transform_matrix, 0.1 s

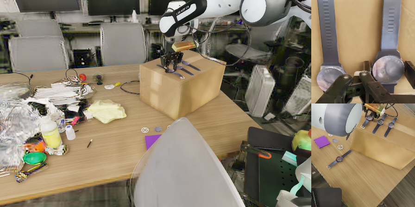R 657 -406 257, 4 -2 -100, 50 87 1, 48. Camera 309 544 700, 35 -76 -55, -90 -43 3
matrix: -0.866 0.498 0.043 0.657 0.498 0.867 -0.015 -0.406 -0.045 0.008 -0.999 0.257; gripper: 0.048

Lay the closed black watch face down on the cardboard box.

matrix: -0.864 0.501 0.044 0.657 0.501 0.865 -0.015 -0.406 -0.046 0.009 -0.999 0.257; gripper: 0.008
